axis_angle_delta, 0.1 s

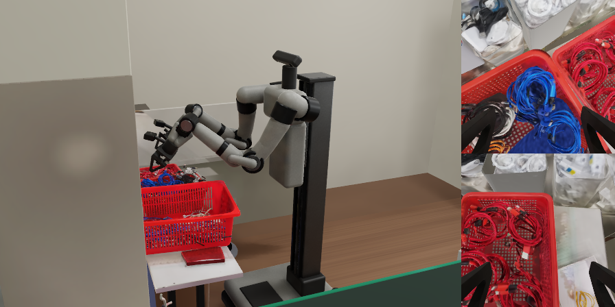R 506 -291 157, 72 -1 -70, -1 -100 1, 89. L 577 -86 169, 51 -35 -79, -54 -84 2, 80. Base. Camera 995 1713 886, -36 -87 -34, -92 38 0

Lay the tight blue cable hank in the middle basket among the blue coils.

right position: 0.0 0.0 0.0; rotation: 0.15 0.98 -0.11 0.1
left position: -0.7 0.7 1.5; rotation: -0.49 -0.86 0.16 2.8; gripper: 8.1
